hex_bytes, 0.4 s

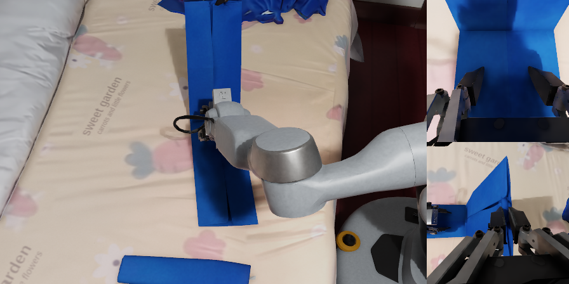R 12 668 1026, -59 81 9, -10 -18 98, 9. L 12 989 858, -7 81 58, 100 1 10, 63. Camera 1005, 0 76 65, 100 0 0

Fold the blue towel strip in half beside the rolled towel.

8D96286DF89681C87EFFF7FA7D26848008008005BC
